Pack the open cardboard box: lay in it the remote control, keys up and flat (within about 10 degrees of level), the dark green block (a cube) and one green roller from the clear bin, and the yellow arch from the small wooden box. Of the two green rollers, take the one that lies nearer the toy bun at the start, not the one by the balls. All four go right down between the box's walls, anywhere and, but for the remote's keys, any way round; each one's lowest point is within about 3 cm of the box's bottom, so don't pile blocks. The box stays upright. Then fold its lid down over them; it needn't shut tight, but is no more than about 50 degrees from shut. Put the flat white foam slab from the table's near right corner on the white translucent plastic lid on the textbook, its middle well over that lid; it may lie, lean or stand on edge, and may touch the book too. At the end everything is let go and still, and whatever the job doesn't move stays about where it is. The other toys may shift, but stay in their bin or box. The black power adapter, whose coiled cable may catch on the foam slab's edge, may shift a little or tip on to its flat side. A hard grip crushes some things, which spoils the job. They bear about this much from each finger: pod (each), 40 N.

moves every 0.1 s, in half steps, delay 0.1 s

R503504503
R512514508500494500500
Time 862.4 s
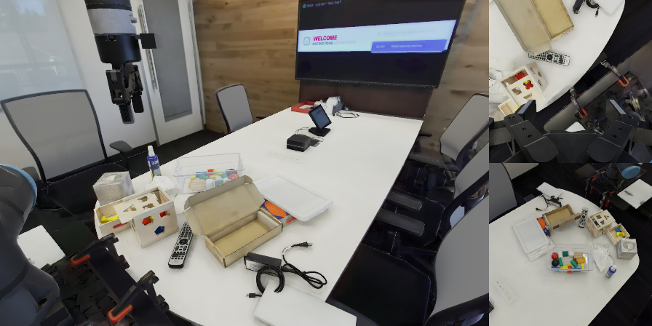C527 R435535381498600500516500401085

R526532517500488500500
R538554525500480500500
R546574533500474500500
R553594539499468502500
R554610542499464502500
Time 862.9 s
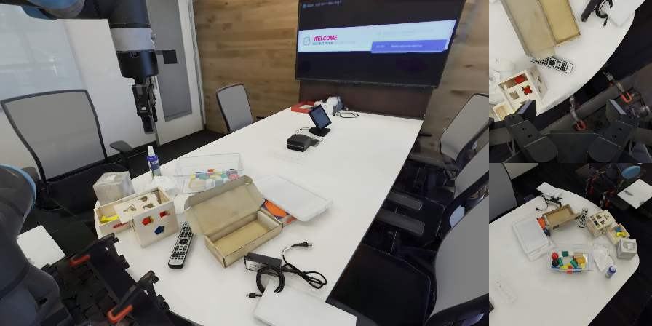C527 R444546387500600500531500405085

R551626543499460502500
R546638541500456500500
R538650541499452502500
R527660536499450502500
R516664530499448502500
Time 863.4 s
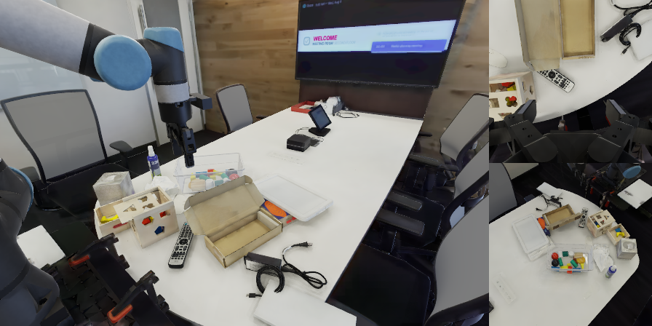C527 R455576396500600500561500421085

R501666523500448500500
R488662517499448502500
R474658509499450502500
R465650499497450501500
R456638493500450500500
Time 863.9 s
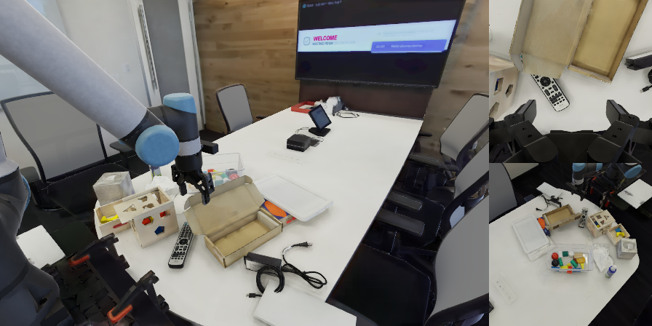C527 R454611400500600500587500451085

R449626488499452502500
R447610483499456502500
R445596481497460501500
R448580480498464499500
R452566481499470502500
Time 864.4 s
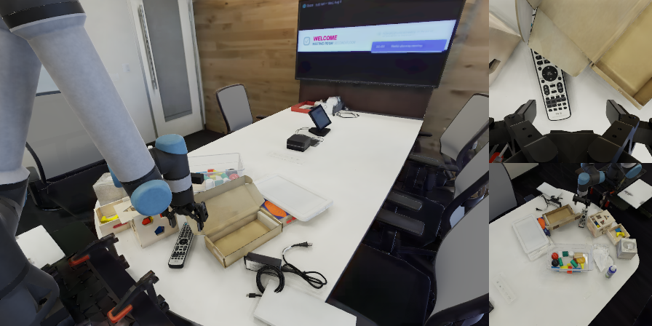C527 R444635398501600500599499483085

R458552481499476502500
R465538483499482502500
R474524488497488501500
R485512493
R491504495
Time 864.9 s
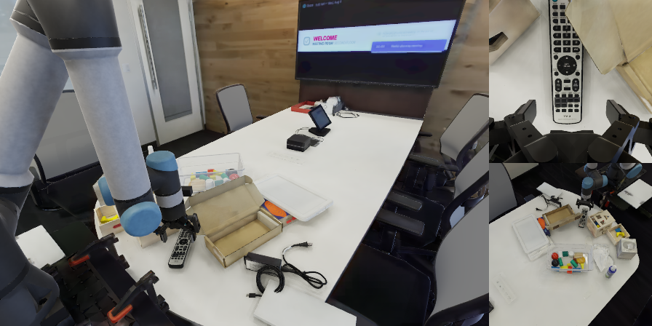C527 R438642396500600500600500496085

R495502496
R495502496
R495502496
R495502496
R497500497
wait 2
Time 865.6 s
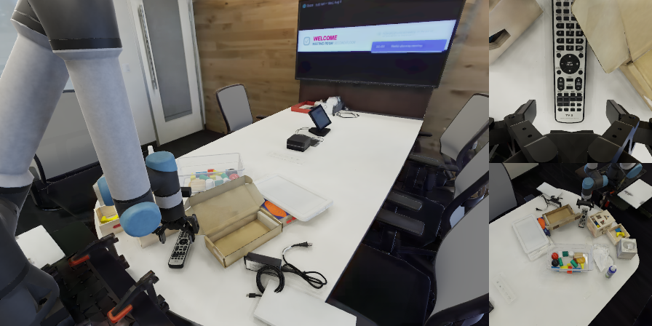C527 R438643395500600500600500496085

hold
hold
R500510500500500500479
R498522499500502500479
R498532499500502500481
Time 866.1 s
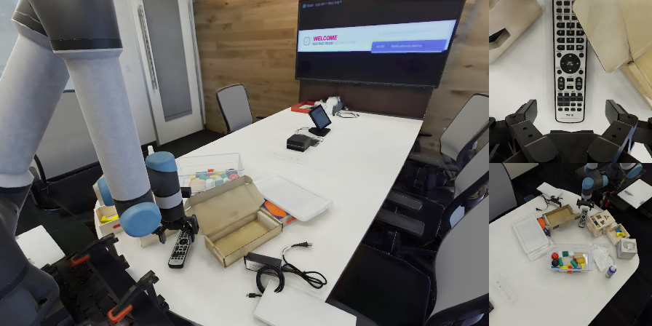C527 R437644395500600499600500496068

R498534499501500498495
R500534500
R500530500
R500528500
R502528501
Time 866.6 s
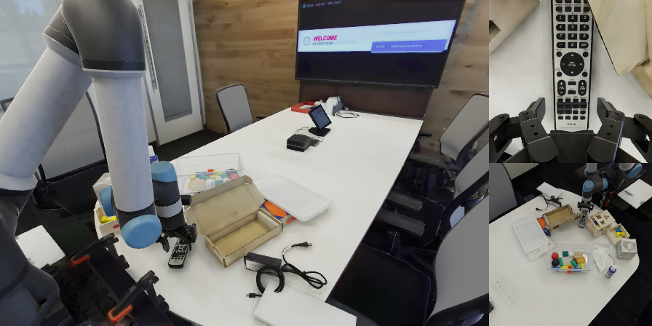C527 R437651394500600500600500496064

R502528501
R503524503
R503514503500502500490
R503506503502502501490
R502500501502500501460
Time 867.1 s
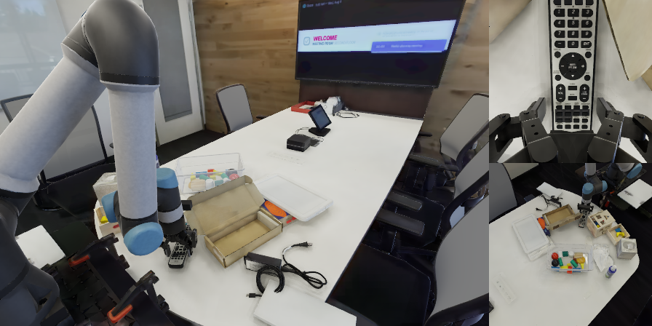C527 R437655395500600500600500495054

R502500501500500500460
R502500501500500500460
R500494500500502500460
R500498500500500500460
R500492500500500500460
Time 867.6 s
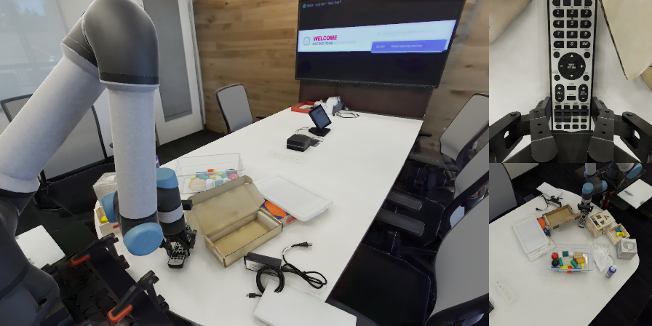C527 R437655394500600500600500495047

R499494489
R496494478
R496492472
R496492472
R497492470
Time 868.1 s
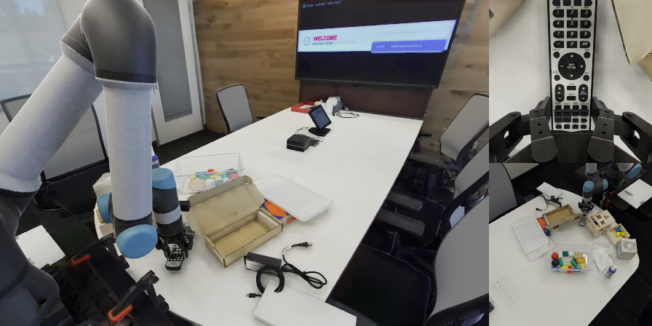C527 R436653390500600500600500496047

R497492470
R497492470
R497492470
R495492469
R495494469
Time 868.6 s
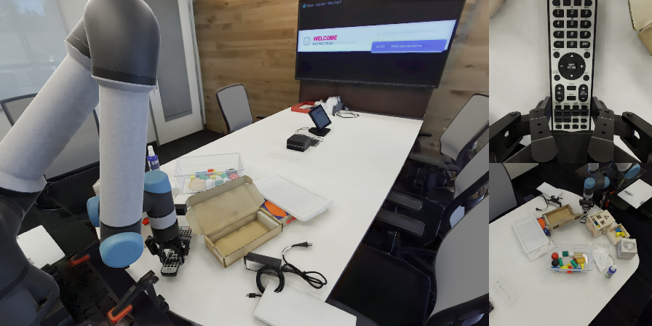C527 R435651383500600500600500496047

R495494469
R496494467500502500490
R496494467
R493496469
R493496469
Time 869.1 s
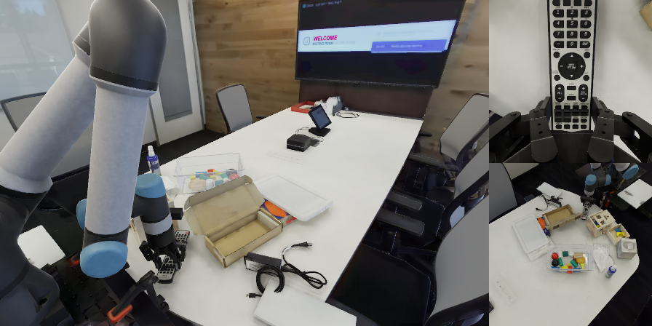C527 R434650377500600500600500495047

R493494469
R494494467
R493494469
R493494469
R495494469500502500490
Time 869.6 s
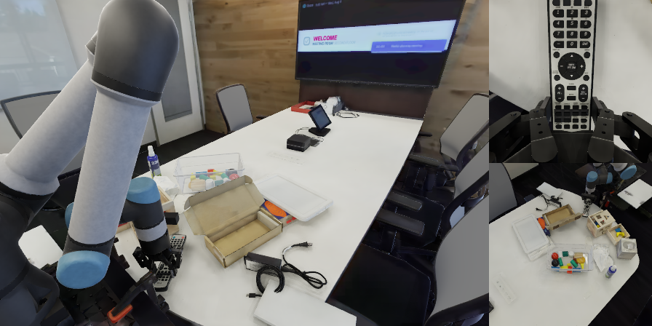C527 R432648369500600500600500495047

R496488474500508500490
R496480478499510502490
R499472489499514502490
R501468496500516500490
R503468503501518498490
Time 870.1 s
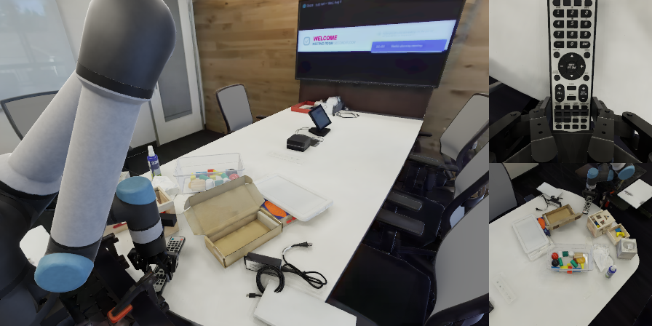C527 R432644365500600500599500487047

R503468503500518500490
R503468503500516500490
R503466503500518500490
R503466503501516498490
R505466504500518500490
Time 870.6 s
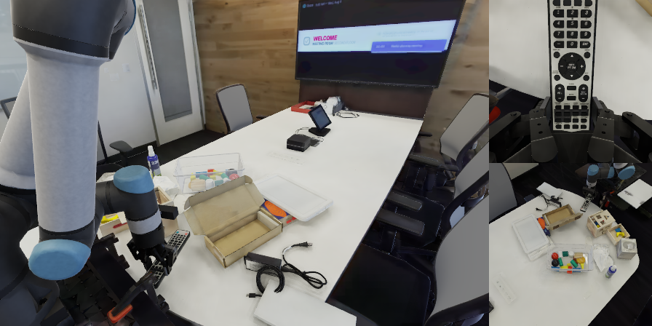C527 R432637366500600500596500474047

R503468503500516500490
R503466503500518500490
R503478503501510498490
R503490503
hold
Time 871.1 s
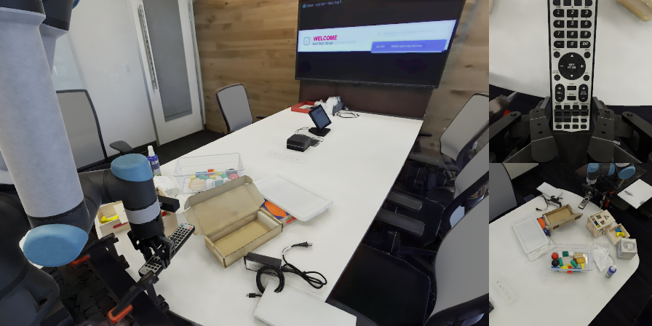C527 R433631366500600500594500465047

hold
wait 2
R512502508502504501490
R543512530505514504490
R583522563508526507490
R619530596512538510490
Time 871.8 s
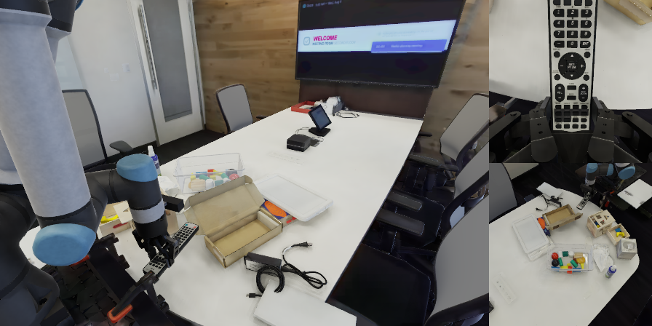C527 R439633371498600502591503458047

R639530619515546513490
R645528633516552517490
R640520636513550519490
R620510627509546519490
R594504602508536515490
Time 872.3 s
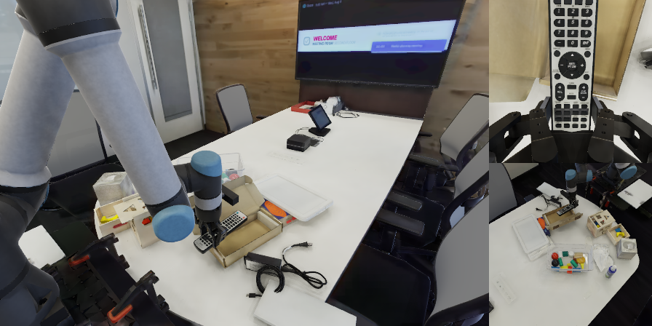C527 R469638399489598514568518429047

R558500568505524512490
R528502532503510505490
R507500511
hold
hold
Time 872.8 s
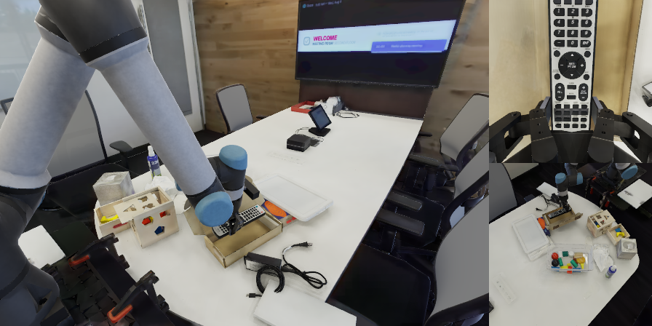C527 R477638408486597517560522423047

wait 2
R500512500
R500520500
R500528500
R503526499
R503528499
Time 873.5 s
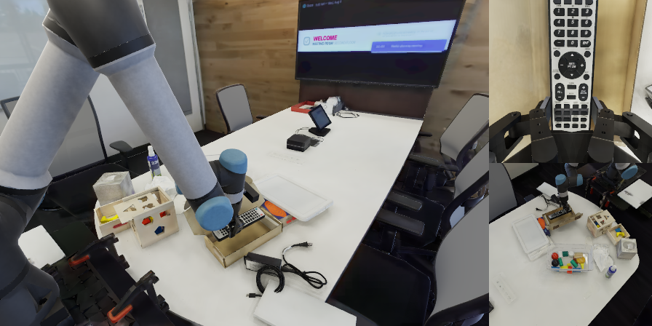C527 R477642407486597517560522423047

R503528499
R502528501
R502528501
R502528501
R502528501
